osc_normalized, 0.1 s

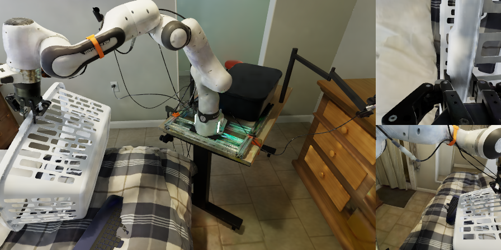R 671 -386 444, 17 -24 -95, -58 76 -30, 24. Camera 934 454 900, -69 -43 -59, -53 85 0

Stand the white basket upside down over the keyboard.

[-0.007, 0.015, 0.092, 0.020, -0.020, 0.000, 0.99]
